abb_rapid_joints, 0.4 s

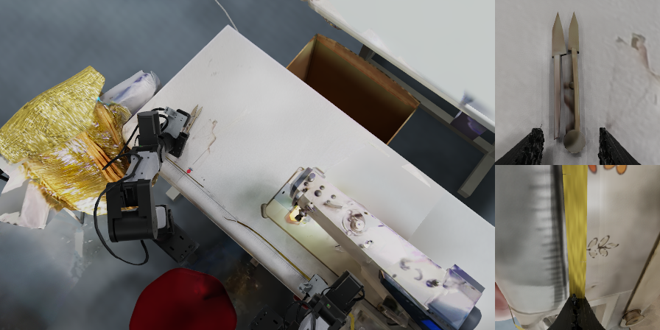R joints -3 52 23 -44 15 -94, 166 -284 25, 25 -28 -93, 96 0 26, 2. L joints 45 75 25 -5 22 26, 248 387 31, 64 11 -76, 20 -98 3, 39. Camera -8 -98 1341, 23 20 -95, 65 -76 0
T_ROB_R: MoveAbsJ [-2.8,52.4,22.6,-43.7,15.2,-93.6], vmax, fine, tool0;
T_ROB_R: g_MoveTo 1.6;
T_ROB_L: MoveAbsJ [45.2,74.8,25.0,-4.8,21.6,25.7], vmax, fine, tool0;
T_ROB_L: g_MoveTo 38.6;

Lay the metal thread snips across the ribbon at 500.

T_ROB_R: g_MoveTo 0.0;
T_ROB_L: MoveAbsJ [41.4,76.5,28.2,-1.5,17.5,20.0], vmax, fine, tool0;
T_ROB_L: g_MoveTo 39.4;
